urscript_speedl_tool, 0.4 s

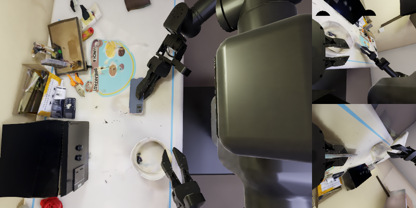R -66 759 166, -54 40 -74, -62 -78 3, 13. L 52 692 -60, -31 45 84, 95 24 22, 31. Camera 788, 0 98 17, 100 0 0

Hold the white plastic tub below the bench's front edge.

speedl(in_tool([0.037, 0.003, -0.066, 0.00, 0.00, 0.00]), a=5) # right
rq_move(225) # right
speedl(in_tool([0.032, -0.010, -0.147, 0.00, 0.00, 0.00]), a=5) # left
rq_move(180) # left
